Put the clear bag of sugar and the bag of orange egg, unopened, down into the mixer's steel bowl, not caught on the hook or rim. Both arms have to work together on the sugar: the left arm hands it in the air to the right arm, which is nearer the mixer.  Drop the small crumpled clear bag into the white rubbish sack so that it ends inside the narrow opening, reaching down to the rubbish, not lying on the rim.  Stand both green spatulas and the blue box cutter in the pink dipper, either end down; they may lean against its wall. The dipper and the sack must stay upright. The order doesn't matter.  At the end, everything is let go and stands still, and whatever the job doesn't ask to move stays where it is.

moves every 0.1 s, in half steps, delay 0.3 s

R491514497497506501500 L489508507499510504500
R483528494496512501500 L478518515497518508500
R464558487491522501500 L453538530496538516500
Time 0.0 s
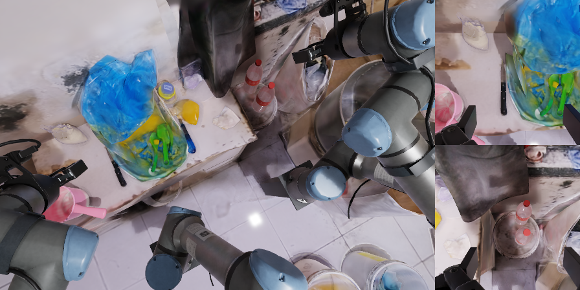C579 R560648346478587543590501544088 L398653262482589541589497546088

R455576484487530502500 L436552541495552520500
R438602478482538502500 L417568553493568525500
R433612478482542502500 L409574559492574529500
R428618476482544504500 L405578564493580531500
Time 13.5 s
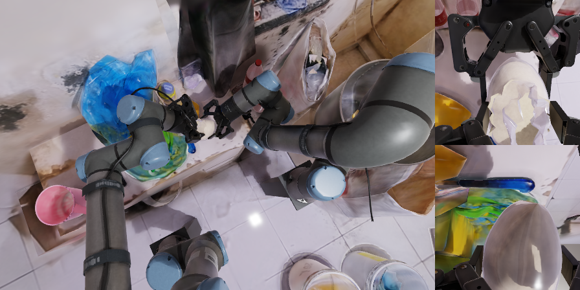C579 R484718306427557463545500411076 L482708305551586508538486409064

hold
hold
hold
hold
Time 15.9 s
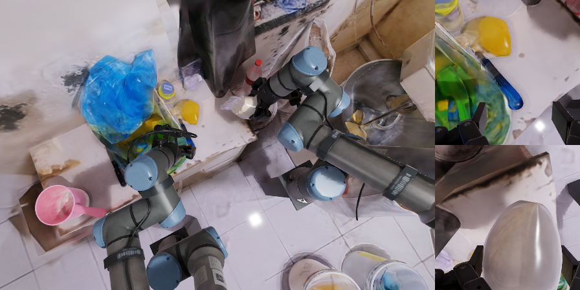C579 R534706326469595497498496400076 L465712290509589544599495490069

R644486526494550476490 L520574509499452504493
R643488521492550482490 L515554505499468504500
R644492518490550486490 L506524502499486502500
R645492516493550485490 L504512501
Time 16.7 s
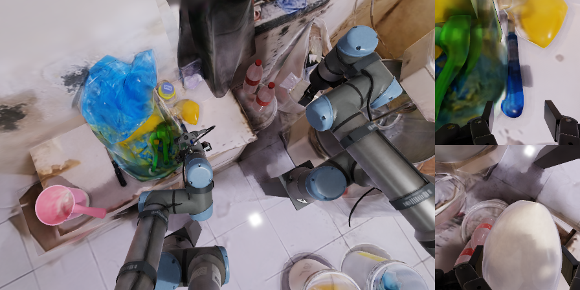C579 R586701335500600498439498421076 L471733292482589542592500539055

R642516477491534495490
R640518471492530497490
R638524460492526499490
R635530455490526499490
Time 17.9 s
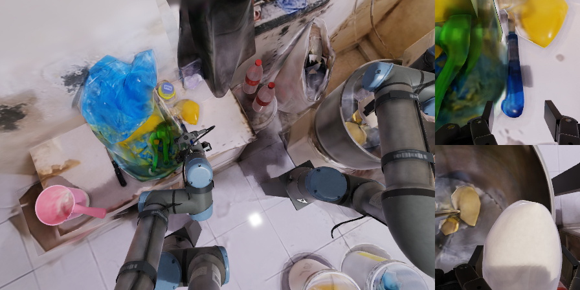C579 R648710321501598482408494462076 L471733292482589542592500539055

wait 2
R504514499 L497510501
R506528500499500497490 L496522505
R511562500497500497490 L490546509
R515584501495500496490 L489562513
R520614503493500495490 L487566512
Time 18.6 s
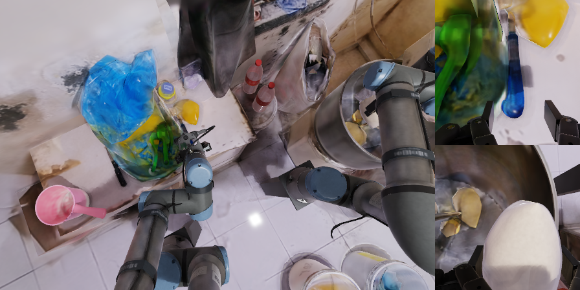C579 R648712321502598482408495462076 L471735293482589542592500539055

R525624502494500494490 L492558510
R525634502492500493490 L495544507
R525634502493500495490 L498536506
R525634502493500495490 L499518504500500500460
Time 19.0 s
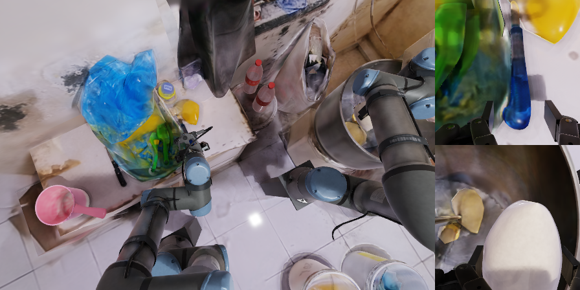C579 R652731322505598479408496462076 L468746295482589542592500539055

R525634501493500495490 L499508502500500500460
R518628502491500495490 L502498501500500500460
R514624503493500495490 L502498501500500500461
R502608507494500506490 L503484497500500500464
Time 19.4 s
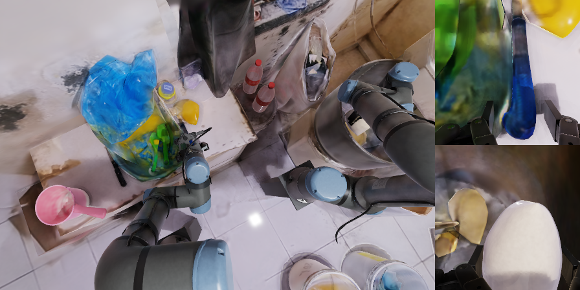C579 R656755323508597475408498462076 L468750296482589542592500539039

R493598508492500516490 L505470493500502500464
R483586513492502523490 L506436483501502498464
R479584512492502523490 L508414473
R481566510496500518490 L481396453492496493490
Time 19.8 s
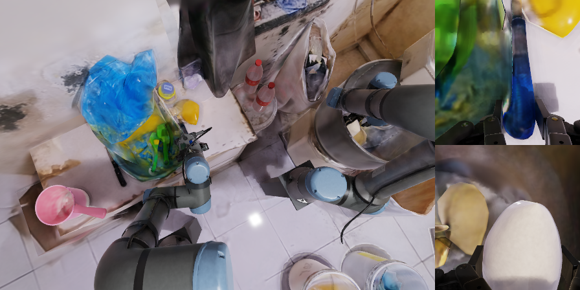C579 R658774325507596472408496462076 L468749295482589541592500540036

R487548506497500514490 L456396438483494488490
R495522502498500506514 L424404428474490482490
R497508501499500502512 L412418424471490479490
R501500498500500500512 L402426423469490478490
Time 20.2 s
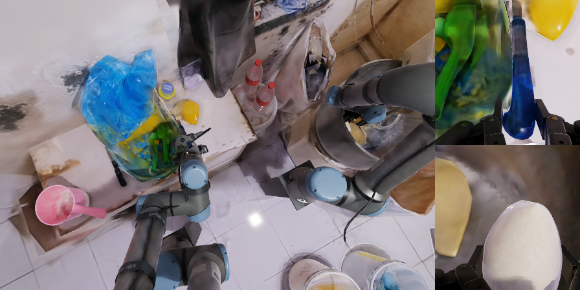C579 R654787327495595468409483463076 L467734289484591538592499540036

R499500497500500500509 L402428423471490479490
R504486495501500496500 L402426423471490479490
R506472494501500492500 L402428423469490478490
R515442488504500484500 L400428424468490476490
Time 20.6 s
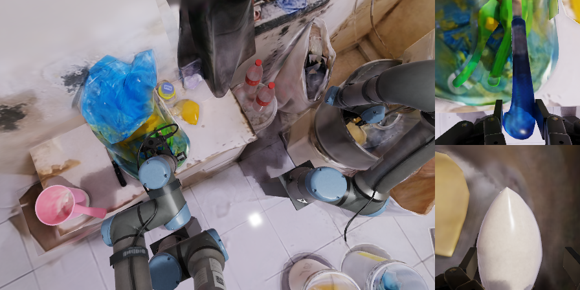C579 R654789327494594468409481463088 L449718273496598517588495547036

R518424485505500480500 L397432425468490476490
R519406483508500477500 L394434428468490476490
R514402486508500477500 L391434429468490478490
R502386488508500490500 L389438435469490478490
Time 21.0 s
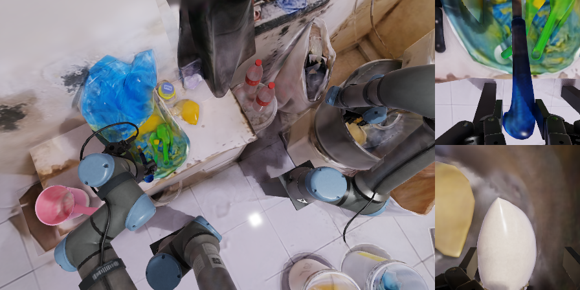C579 R656781325501595469408489463088 L430705258510599498584493554036

R493372489506500500500 L385440436469490478490
R486362493508500507500 L383444441471490479490
R483360494509500505500 L379446442471490479490
R480360495508500507500 L377450447471490479490
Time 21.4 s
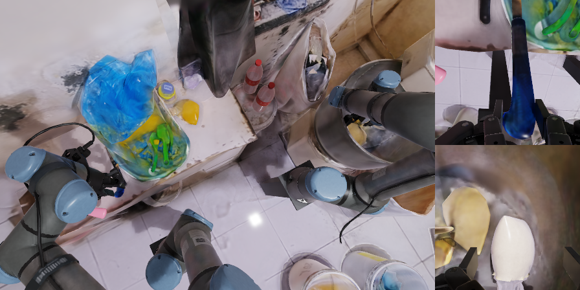C579 R657760323509596474407498462088 L410693246525595479579492561036

R480360495508500507500 L374452449469490478490
R482372496508500507500 L373454452469492478490
R483384494507500505500 L373454452469490478490
R489418496505502504500 L381458458473492482490
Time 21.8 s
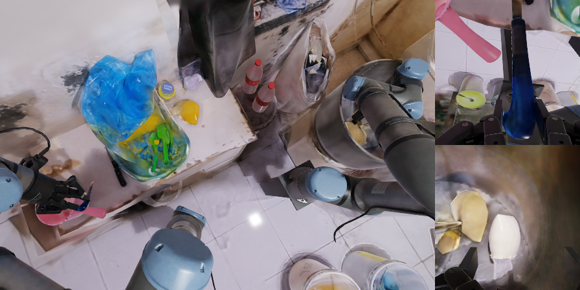C579 R654735322505598478407496462088 L388684236539585464574494567036

R492440497 L393462462474492482490
R496474499 L423472472481494487490
R498488499 L444480480486494491490
L476490491493498495490
